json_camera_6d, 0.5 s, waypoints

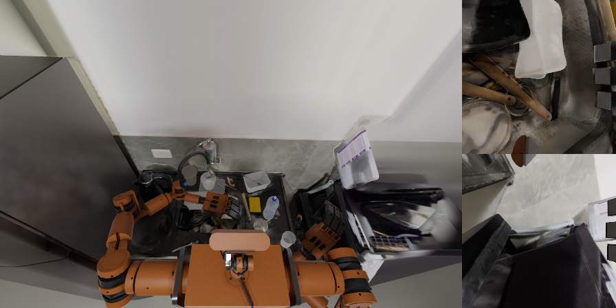R 440 354 1042, 0 -17 99, -100 1 0, 114, tips -129 -30 147, -227 -162 111, -204 -195 108, -175 -220 96. L -64 417 1167, -12 72 68, 82 -31 48, 103, tips -131 45 139, -196 162 117, -171 191 117, -141 214 106. Camera 1258, 3 -68 -74
{"right": {"position": [0.440, 0.354, 1.042], "rotation": [0.007, 0.986, 0.166, -1.000, 0.007, 0.000], "gripper": 0.114, "thumb": [-0.129, -0.030, 0.147], "index": [-0.227, -0.162, 0.111], "middle": [-0.204, -0.195, 0.108], "ring": [-0.175, -0.220, 0.096]}, "left": {"position": [-0.064, 0.417, 1.167], "rotation": [-0.552, -0.622, 0.555, 0.824, -0.308, 0.475], "gripper": 0.103, "thumb": [-0.131, 0.045, 0.139], "index": [-0.196, 0.162, 0.117], "middle": [-0.171, 0.191, 0.117], "ring": [-0.141, 0.214, 0.106]}}

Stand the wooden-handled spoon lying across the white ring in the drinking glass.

{"right": {"position": [0.441, 0.354, 1.042], "rotation": [0.005, 0.986, 0.167, -1.000, 0.005, -0.001], "gripper": 0.114, "thumb": [-0.129, -0.030, 0.147], "index": [-0.226, -0.162, 0.111], "middle": [-0.204, -0.195, 0.108], "ring": [-0.175, -0.220, 0.096]}, "left": {"position": [-0.063, 0.431, 1.175], "rotation": [-0.557, -0.640, 0.529, 0.813, -0.293, 0.503], "gripper": 0.102, "thumb": [-0.131, 0.046, 0.139], "index": [-0.197, 0.162, 0.117], "middle": [-0.171, 0.191, 0.116], "ring": [-0.141, 0.214, 0.106]}}
